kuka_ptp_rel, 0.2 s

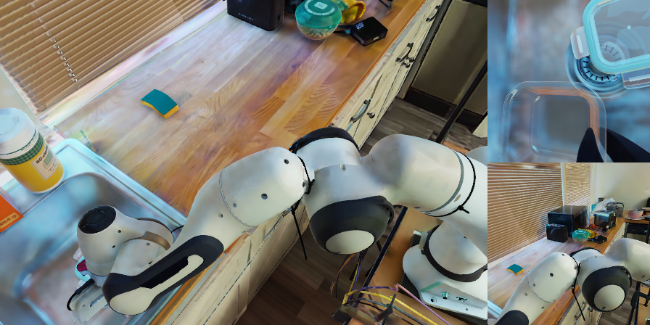R joints 26 61 6 -69 10 136 78, 647 427 59, -4 27 -96, -20 -95 -25, 9. Camera 282 473 984, 26 -50 -82, -89 -46 0

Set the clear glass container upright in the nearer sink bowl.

PTP_REL {A1 0.08, A2 0.10, A3 -0.08, A4 0.01, A5 0.10, A6 0.02, A7 -0.06}
GRIP(0.0)
